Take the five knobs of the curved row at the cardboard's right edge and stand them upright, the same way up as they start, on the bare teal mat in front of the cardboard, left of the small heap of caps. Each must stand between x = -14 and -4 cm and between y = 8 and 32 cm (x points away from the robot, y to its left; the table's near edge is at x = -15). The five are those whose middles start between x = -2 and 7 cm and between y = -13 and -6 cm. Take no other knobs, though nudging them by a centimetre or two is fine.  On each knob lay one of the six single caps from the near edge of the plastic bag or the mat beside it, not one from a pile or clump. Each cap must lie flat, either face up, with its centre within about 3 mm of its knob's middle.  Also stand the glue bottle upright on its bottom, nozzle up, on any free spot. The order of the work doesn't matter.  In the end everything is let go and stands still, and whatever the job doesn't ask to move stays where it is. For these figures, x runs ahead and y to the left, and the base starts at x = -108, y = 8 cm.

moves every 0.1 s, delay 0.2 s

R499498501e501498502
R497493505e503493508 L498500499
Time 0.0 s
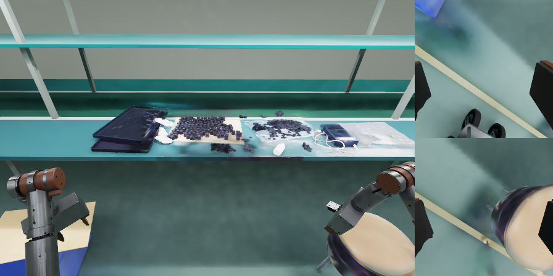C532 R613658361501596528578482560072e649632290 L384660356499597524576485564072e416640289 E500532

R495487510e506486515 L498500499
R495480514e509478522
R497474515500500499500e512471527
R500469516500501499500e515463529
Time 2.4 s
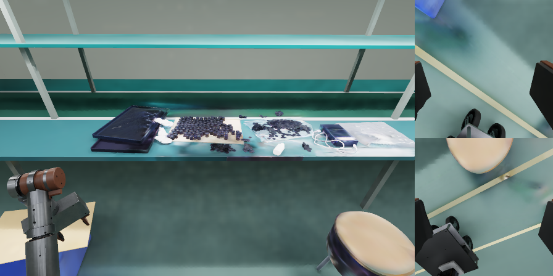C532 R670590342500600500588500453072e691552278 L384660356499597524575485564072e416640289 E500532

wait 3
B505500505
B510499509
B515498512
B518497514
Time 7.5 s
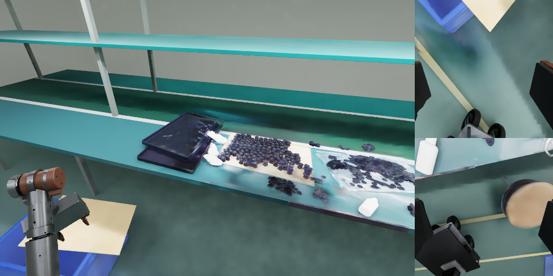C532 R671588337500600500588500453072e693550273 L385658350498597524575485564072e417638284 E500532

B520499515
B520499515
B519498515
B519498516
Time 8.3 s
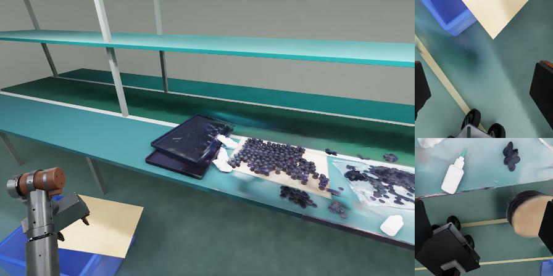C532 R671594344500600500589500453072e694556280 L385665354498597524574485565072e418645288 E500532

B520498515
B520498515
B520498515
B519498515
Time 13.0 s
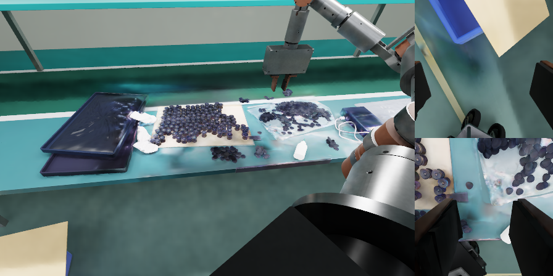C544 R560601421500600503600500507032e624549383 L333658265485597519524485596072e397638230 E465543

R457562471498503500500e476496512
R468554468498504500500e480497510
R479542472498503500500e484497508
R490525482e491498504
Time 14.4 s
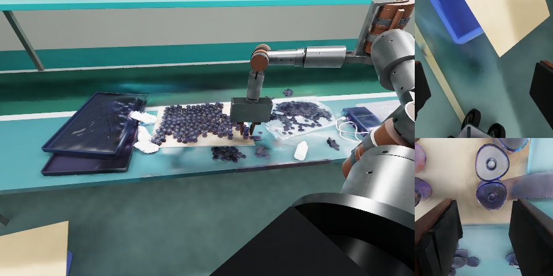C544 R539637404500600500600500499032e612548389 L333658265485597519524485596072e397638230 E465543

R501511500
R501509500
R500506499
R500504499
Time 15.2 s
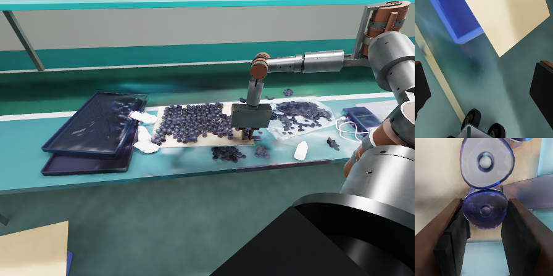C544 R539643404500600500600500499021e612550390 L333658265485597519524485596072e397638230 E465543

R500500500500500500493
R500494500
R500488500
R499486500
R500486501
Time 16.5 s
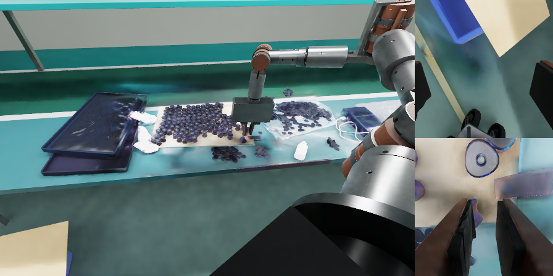C544 R540636404501600500600499499014e613548389 L333658265485597519524485596072e397638230 E465543

hold
R500500500500500500527
R500500500500500500527
R500500500500500500508
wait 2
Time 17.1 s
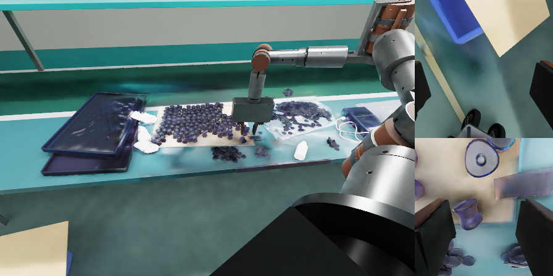C544 R540636404501600500600499499041e613548389 L333658265485597519524485596072e397638230 E465543

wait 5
R500500501499499499500e498501501
R501500504497497497500e492502504
R501500507494495495500e484504507
R500500508490493493500e477506510
R499500506487491493500e472509511
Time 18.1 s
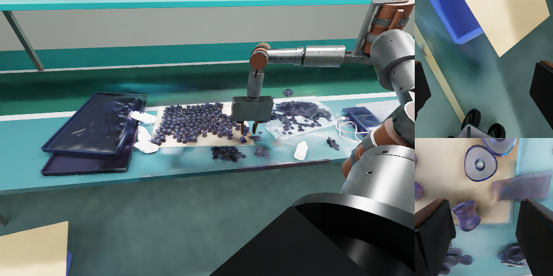C544 R540635406505600496600495503041e609549391 L333658265485597519524485596072e397638230 E465543

R496500501484489494500e468513511
R494499497482489496500e468515510
R491499492480489499500e468517508
R490499491481491500500e471517507
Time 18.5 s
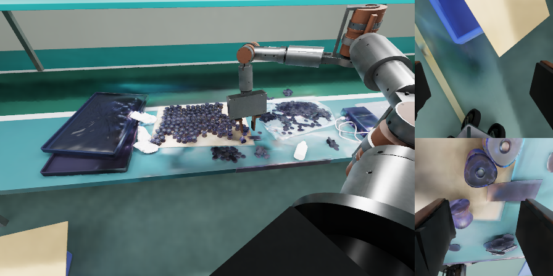C543 R539635407516595474597489521041e597554395 L333658265485597519524485596072e397638230 E465543

R490499490483493501500e474516505
R492499490486494502500e481514503
R495499494491497502500e489509501
R498500497497499501500e496503500
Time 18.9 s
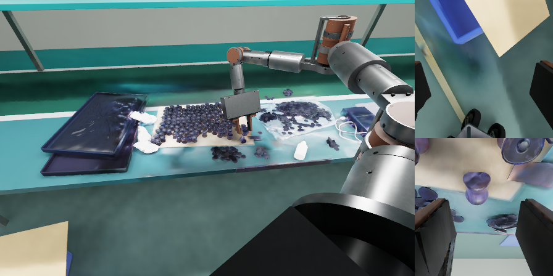C543 R536634402519586453594498535041e587559397 L332658265485597519524485596072e397638230 E465543

hold
hold
hold
hold
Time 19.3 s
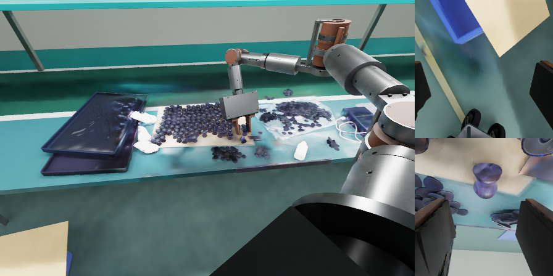C543 R535634402519585451594499535041e585561397 L333658265485597519524485596072e397638230 E465543

R500500500e499500500
R500501501500497501500e499499500
R501501503502493503500e501497500
R502501504503490504500e503495500
R502501504504487504500e502493500
R503501505505484505500e503492500
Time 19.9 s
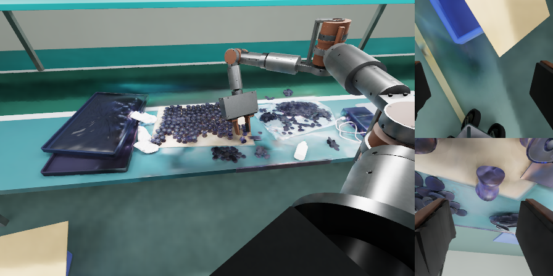C543 R535634402520587454590503544041e586560397 L333658265485597519524485596072e397638230 E465543

R503501506505481505500e504491499
R503501507505479505500e504489499
R503501508506476506500e506488499
R504501509506474506500e508488498
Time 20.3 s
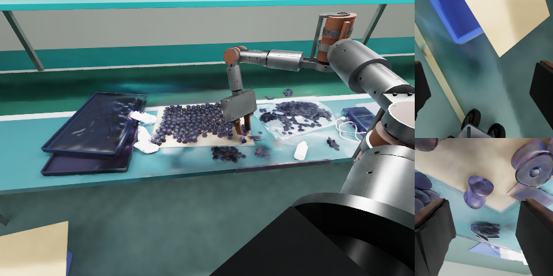C543 R536635405524591467573505568041e588556397 L333658265485597519524485596072e397638230 E465543

R504500509506471505500e508487498
R503499509506469505500e508486497
R503499508505469504500e509486497
R503499507505467503500e510487497
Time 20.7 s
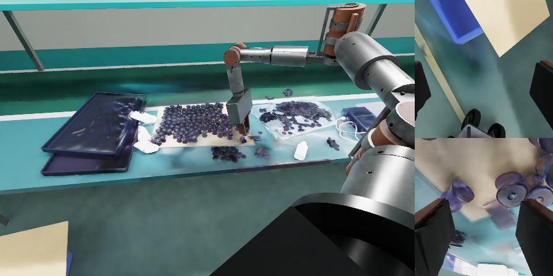C543 R537635409526596487536503593041e591550396 L333658265485597519524485596072e397638230 E465543

R502498506505466503500e511487496
R502497505505465502500e511486496
R501497504505465500500e510487496
R500497502505464499500e510488495
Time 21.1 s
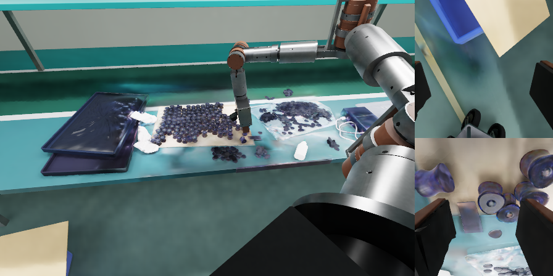C544 R538635412523597507484496599041e595545394 L333658265485597519524485596072e397638230 E465543

R499498500504464499500e511488495
R499498498504464498500e512488494
R499497495504465497500e512490494
R498497493504467497500e512490494
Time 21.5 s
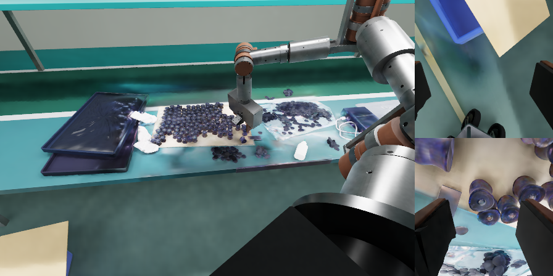C544 R538634412515596525434491574041e600540392 L333658265485597519524485596072e397638230 E465543

R499498492504468497500e512491494
R499499490504469497500e512492494
R498499489504471496500e510493494
R498498488504473496500e509494495
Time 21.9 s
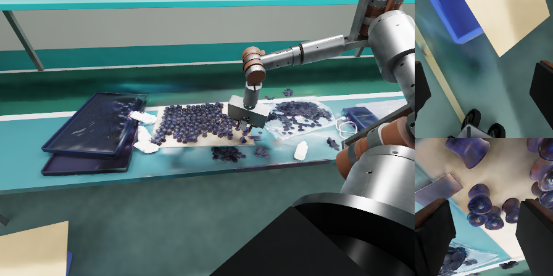C544 R537634408504594535405492532041e605536390 L333658265485597519524485596072e397638230 E465543

R498499487503476497500e509494495
R499500489503478497500e508495495
R499500489503481497500e507496496
R499499490502484497500e506497497
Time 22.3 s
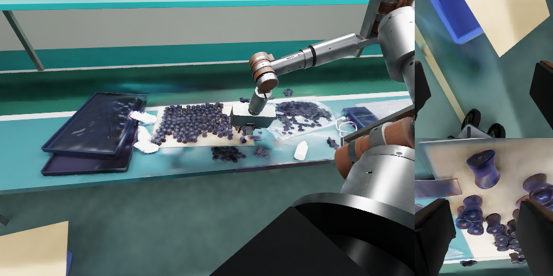C544 R536633403494592540400497493041e609533388 L332658265485597519524485596072e397638230 E465543

R500499492502488498500e505498497
R500500494501492499500e504498498
R500500497500495499500e502499499
Re501500500
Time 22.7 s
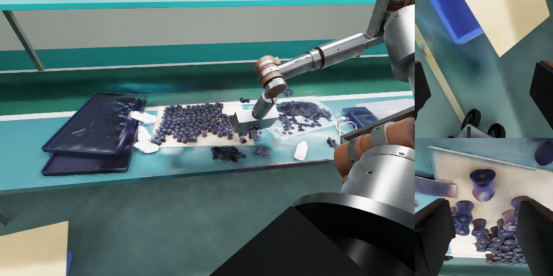C544 R535633399489591541404500473041e611532387 L333658265485597519524485596072e397638230 E465543

hold
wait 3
R501506500
R502512501
R504514501
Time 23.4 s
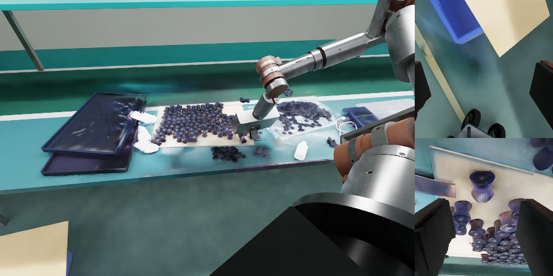C544 R535633399488591541404500472041e611532387 L332658265485597519524485596072e397638230 E465543

R503509500
R501510500500500500494
R500513500500500500494
R501513500
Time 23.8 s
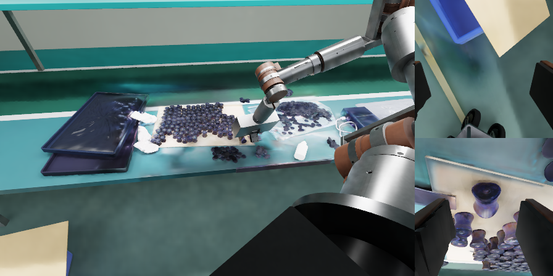C544 R536638400488591541404500472037e610533388 L333658265485597519524485596072e397638230 E465543

R501510500e491497503
R501506499e492495502
R500503500
R500502500500500500478
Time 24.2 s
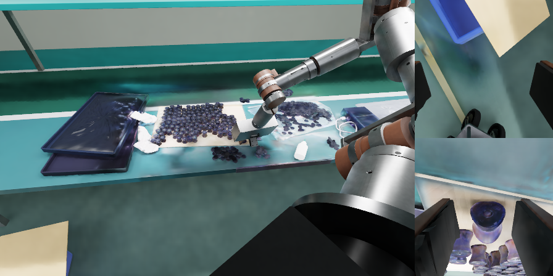C544 R537643399489591540404500472036e607534389 L332658265485597519524485596072e397638230 E465543

R500501500500500500478
R500500500500501500492
R500500500500501500494
R500500500500500500494
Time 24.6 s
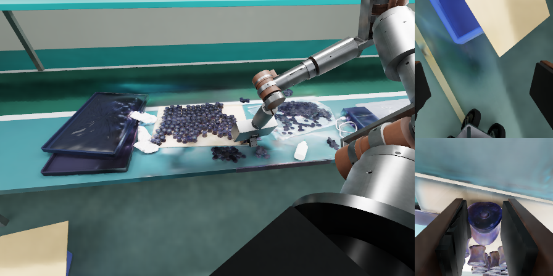C544 R536643400488591540404500472020e606533389 L332658265485597519524485596072e397638230 E465543

R500500500500500500494
R500494500500500500504
R500488500
R500486501
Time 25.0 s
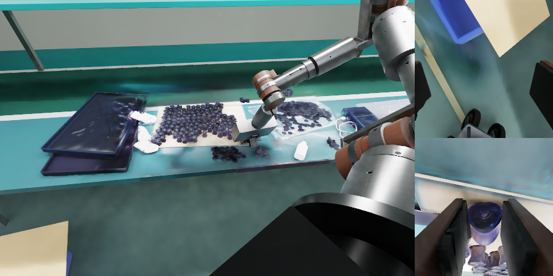C544 R536642400489591540404500472020e607533389 L332658265485597519524485596072e397638230 E465543

R500486501
R499486500
R499485500
R499485501
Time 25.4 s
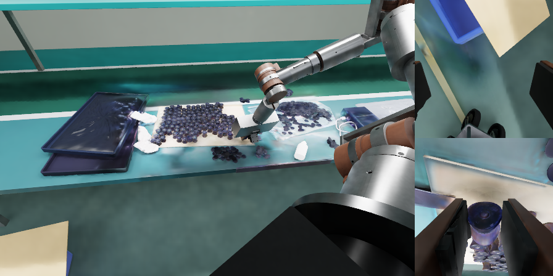C544 R537636400489591540404501472020e610531387 L332658265485597519524485596072e397638230 E465543

R499492501e501492497
R499498500e498493499
hold
hold
